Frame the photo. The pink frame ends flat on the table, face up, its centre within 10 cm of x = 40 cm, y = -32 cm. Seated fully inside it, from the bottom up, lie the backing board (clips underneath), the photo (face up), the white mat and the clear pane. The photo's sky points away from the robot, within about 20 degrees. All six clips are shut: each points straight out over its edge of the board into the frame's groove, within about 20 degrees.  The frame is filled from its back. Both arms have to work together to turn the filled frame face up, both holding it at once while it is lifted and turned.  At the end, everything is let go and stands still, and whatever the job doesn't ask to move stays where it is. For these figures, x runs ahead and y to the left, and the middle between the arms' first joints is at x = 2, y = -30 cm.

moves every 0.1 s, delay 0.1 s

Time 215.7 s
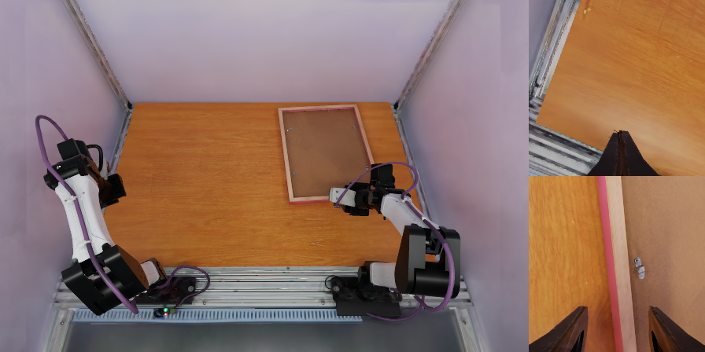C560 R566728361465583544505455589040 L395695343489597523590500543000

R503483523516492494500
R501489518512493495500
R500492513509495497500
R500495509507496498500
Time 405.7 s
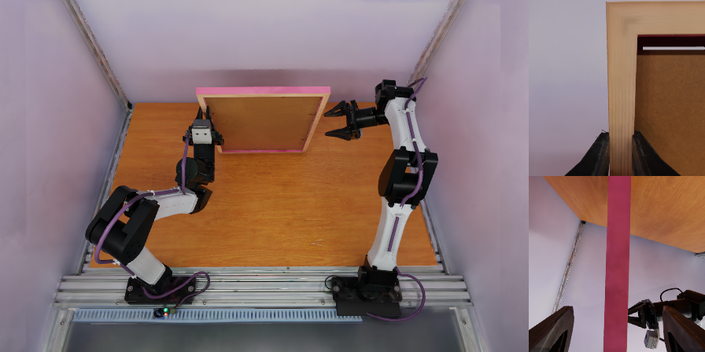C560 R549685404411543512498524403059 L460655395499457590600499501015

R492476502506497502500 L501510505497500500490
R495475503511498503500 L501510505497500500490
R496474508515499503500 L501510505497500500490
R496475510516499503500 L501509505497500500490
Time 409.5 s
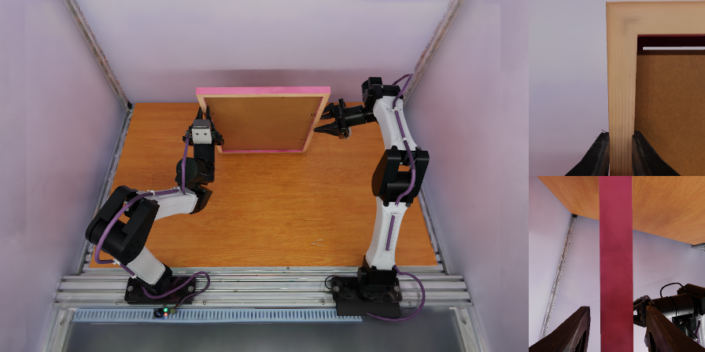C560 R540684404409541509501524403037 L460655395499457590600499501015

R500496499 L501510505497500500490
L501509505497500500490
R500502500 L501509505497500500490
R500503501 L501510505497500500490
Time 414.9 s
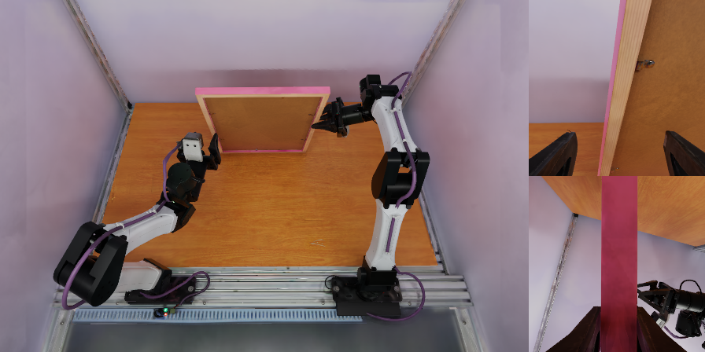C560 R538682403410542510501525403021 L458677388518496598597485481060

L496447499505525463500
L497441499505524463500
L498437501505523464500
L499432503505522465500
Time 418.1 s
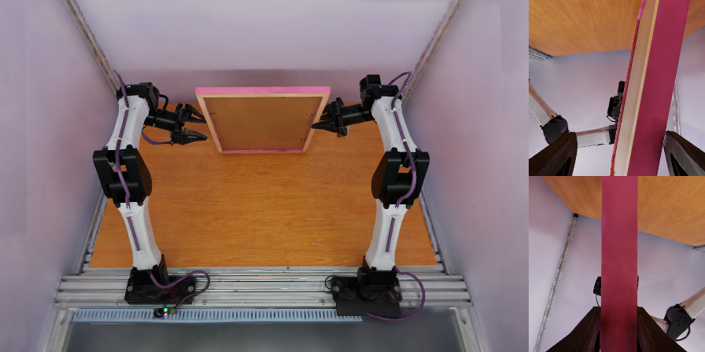C560 R538682404410542510501525403021 L457684398590542504498493600060

L494483521523501502500
L494483521523501502500
L494485521522501501500
L495491518519501501500
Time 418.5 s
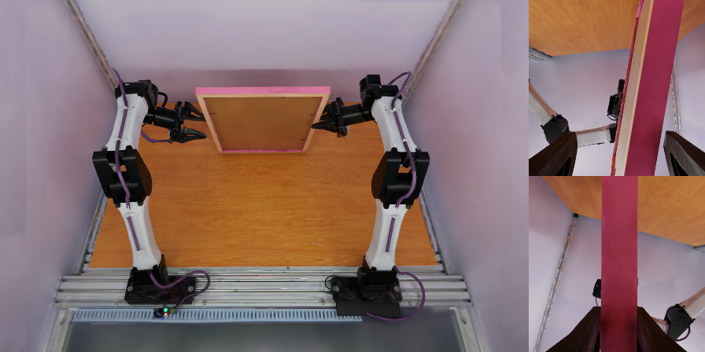C560 R538682404410542510501525403021 L457681398590543506499490599060

L496495516516500501500
L497498513512500501500
L497498510509500500500
L498498506506500500500
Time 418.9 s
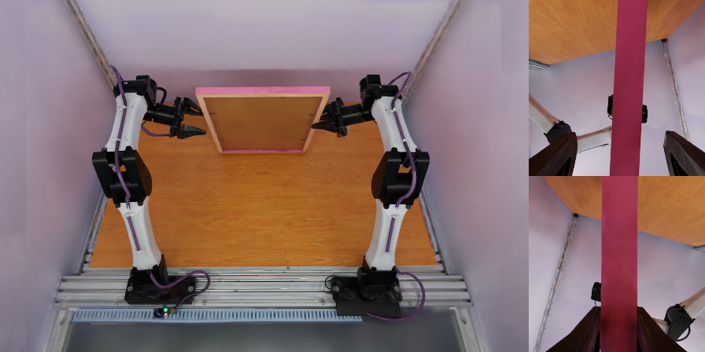C560 R538682404410542510501525403021 L457680401590543509500479598060

L498498504503500500500
L498498502
L498498500
L499499500
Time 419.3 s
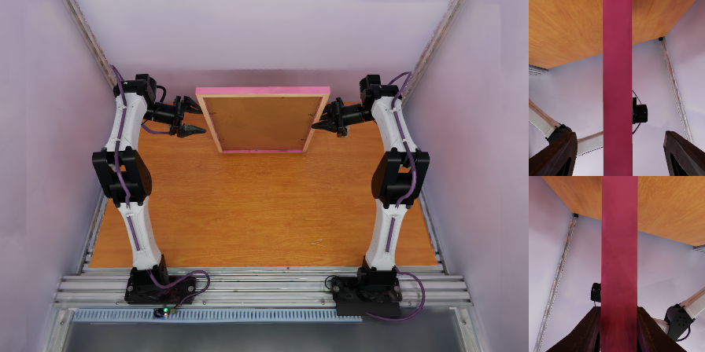C560 R538682404410542510501525403021 L457680402590543511501474597060

hold
hold
hold
hold
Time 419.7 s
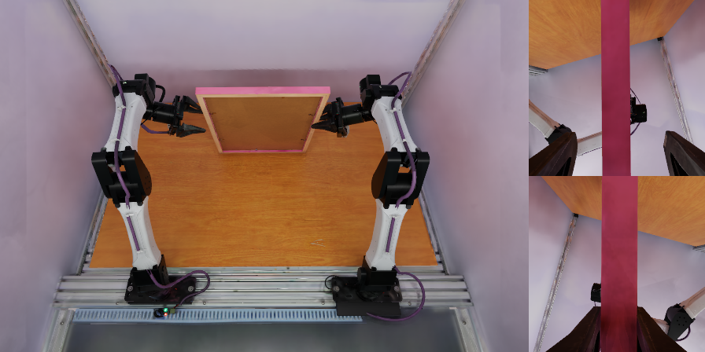C560 R538682404410542510501525403021 L456680403590543511500474597060

hold
hold
hold
L505503499499500499474
L509505499499500499474
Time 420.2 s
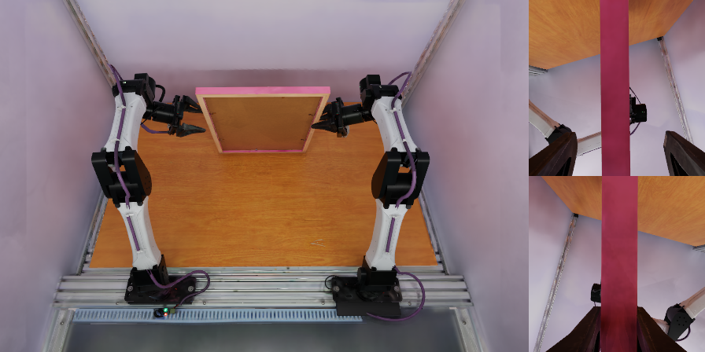C560 R538682404410542510501525403021 L456680403590543511500474597055

L512507499499500499483
L510504499
L512498499
L514494498503500500500
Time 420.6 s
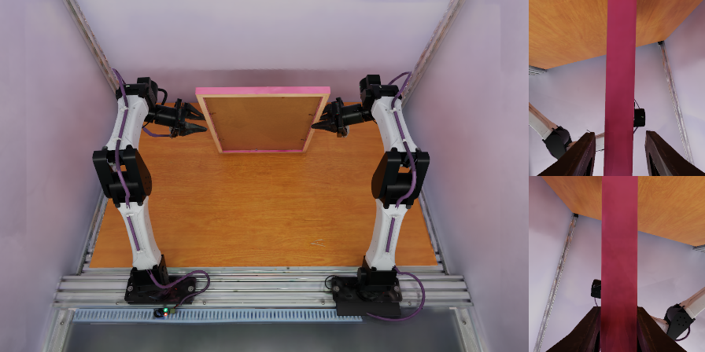C560 R538682404410542510501525403021 L457684403590543511499477597035

L515495496
L516494495503500500500
L514489496505501500500
L511485497506501500500
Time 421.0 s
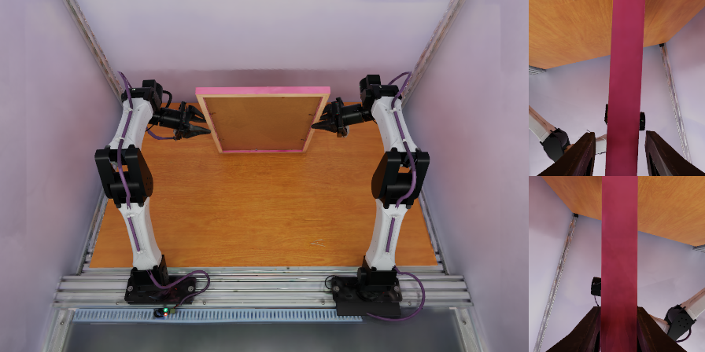C560 R538682404410542510501525403021 L459687403590543510499479598035

L508485496505500500500
L506485496504500500500
L506486495504500500500
L506485494504501501500
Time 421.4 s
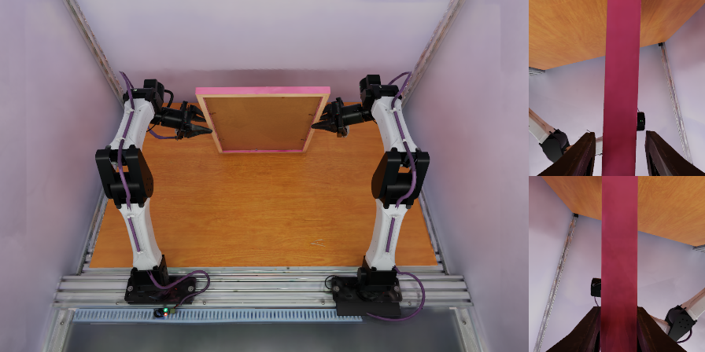C560 R538682404410542510501525403021 L460687404590542511498478598035

L506487494504501501500
L504491496
L502498499
L499504501
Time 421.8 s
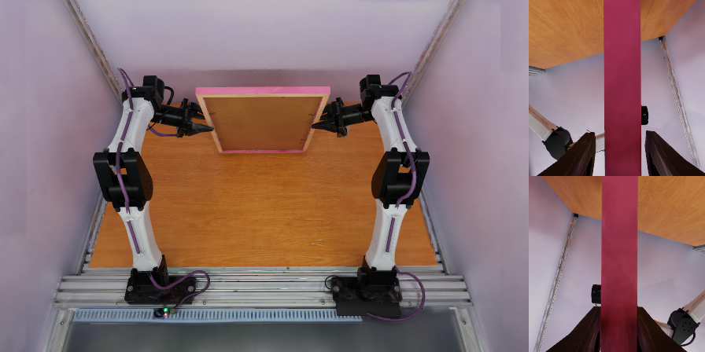C560 R538682404410542510501525403021 L462682402590542512500474597035

L499507502
L499507501
L499506501
L499506501
L499504502
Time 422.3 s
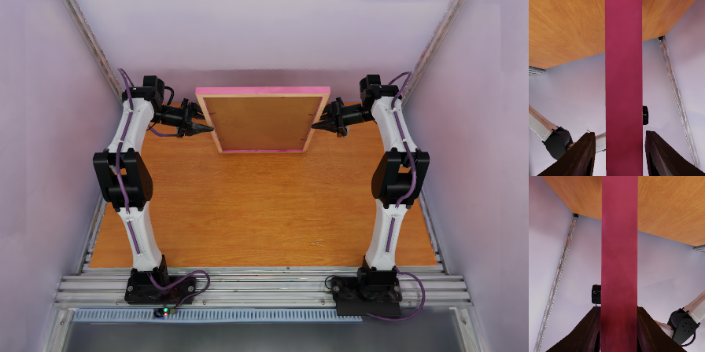C560 R538682404410542510501525403021 L462682402590542512500474597035

L499504502
L499503502
L499503501
L499503502499500500466
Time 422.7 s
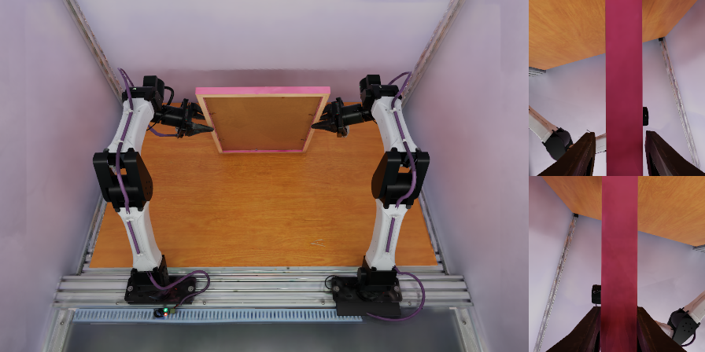C560 R538682404410542510501525403021 L462682402590543512500474597035

L499503502499500500466
L499503502499500500480
L499503501499500500480
L500503501499500500480
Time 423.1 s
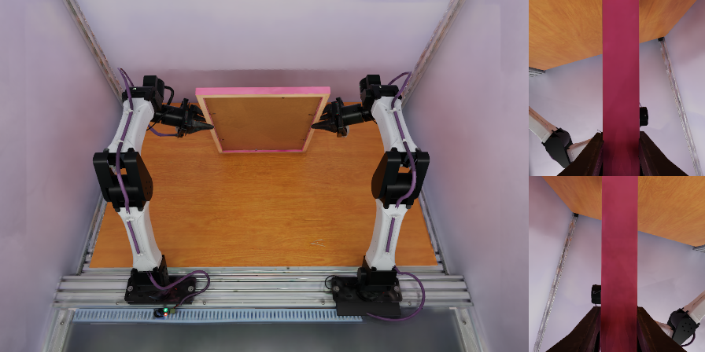C560 R538682404410542510501526403021 L462682402590543512499474597021

L499503501
L499503501
L500503501
L500503500
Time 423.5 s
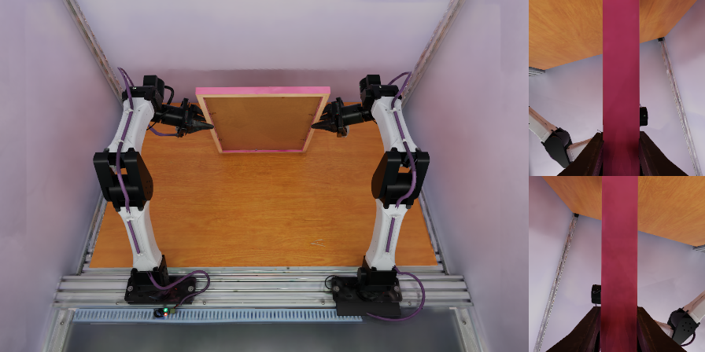C560 R538682404410542510501525403021 L462682402590543512499475597021

L500503500
L500503500
L500502500
L500502500
L500502500
L500502500
L500502500
L500502500
L500502500
R500494500 L500497501
R500489500 L500492501
R501478497504500500490 L500480497504500500490
R501467493507500500490 L501469493507500500490
R502469486513500500490 L502472486513500500490
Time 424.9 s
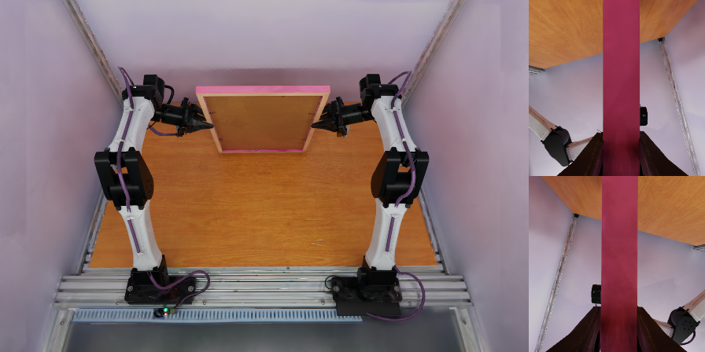C560 R538682404410542510501525403021 L462682403590542511499475597021

R502473479517500500490 L502475480517500500490
R503477474522500501490 L503480475521500500490
R503480475524500501490 L503483477524500500490
R504484481527500501490 L503486481526500500490
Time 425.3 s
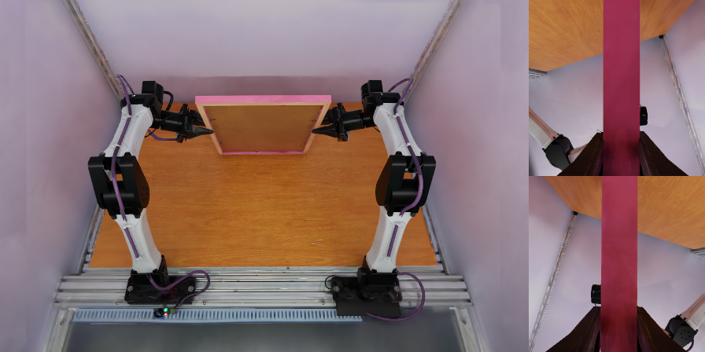C560 R538683398410541513501531405021 L462683397590541514499469595021

R504487485528500501490 L503489485527500500490
R504490487528500501490 L503492488528500500490
R504493489528500501490 L503495491529500500490
R504496492529500501490 L503498493529500501490
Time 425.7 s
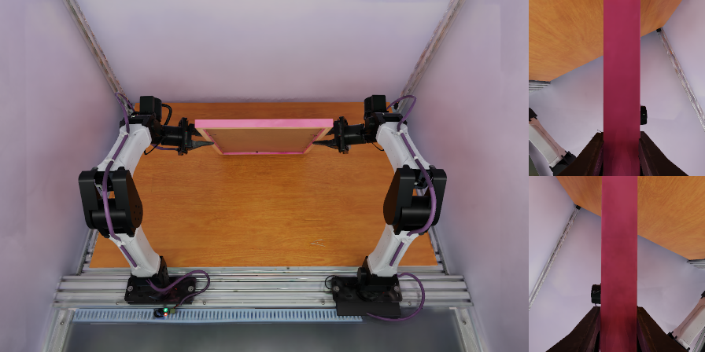C560 R539686390410539519501545411021 L463686389590538520499456590021

R504498493529500501490 L503500494529500501490
R504500494529500501490 L503503495529500502490
R503501495528500501490 L502504495528499502490
R503503496528500500490 L502506496528499502490
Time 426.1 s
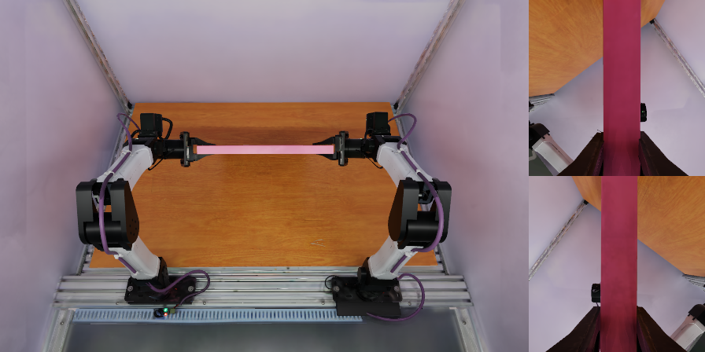C560 R540692385410534526500561420021 L463692384591533526499439580021

R503504496527500500490 L502506497527498502490
R503506497526500501490 L502509498526498502490
R503508498526500501490 L502511498526498502490
R503512499526500501490 L502515500525498502490
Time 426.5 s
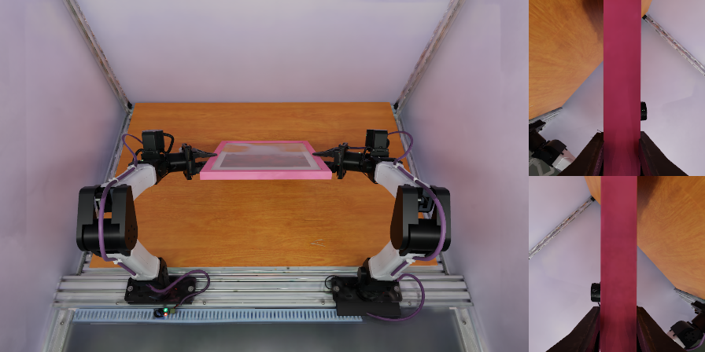C560 R540700382410529531501575433021 L464700381591527531500425567021

R504516500525500501490 L502518501525498502490
R504522503525500501490 L502524504525497502490
R504526504524500501490 L502528505524497501490
R503515505519500501490 L502518505518497501490
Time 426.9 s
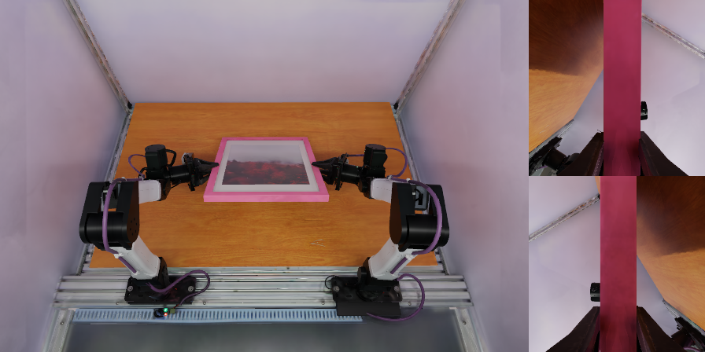C560 R540709379409522536501586449021 L464709379591521535500414551021

R503513505516501501490 L502514506516497501490
R503510505513501501490 L501512506513497501490
R503513504512501501490 L502515506511497501490
R503509504510501501490 L502511505509497501490
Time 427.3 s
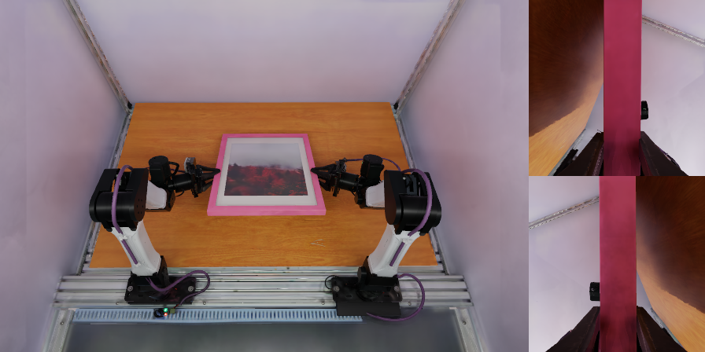C560 R541717379409517538502592462021 L464717378591515538500407537021

R503507504507501501490 L501508505507497500490
R503505503506501501490 L501507505505497500490
R503505504505501501490 L501507505504497500490
R503505503504501502490 L501506505503497500490
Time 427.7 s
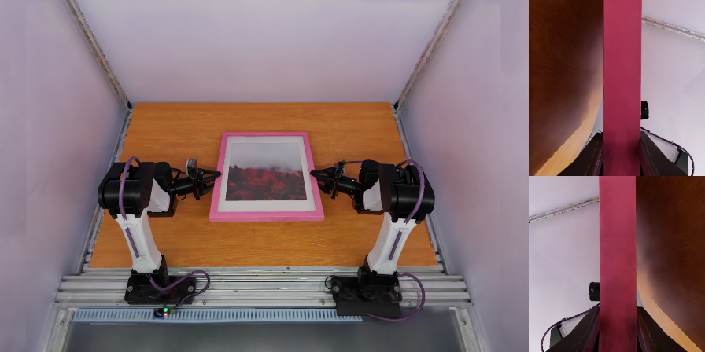C560 R541722380409515539502595469021 L465722379591513539500405530021

R503504503503501502490 L501505504502497500490
R503501502 L501503504
R503501502 L501503504500497500490
R503502502501502502490 L501504505500498500490
